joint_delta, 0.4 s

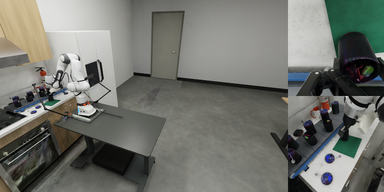R joints 109 -12 -111 -147 -48 168 40, 518 41 241, 34 1 -94, -1 100 1, 63. Camera -1264 1089 1081, 33 -83 -45, -93 -37 0

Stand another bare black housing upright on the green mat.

R501510497493499503504460
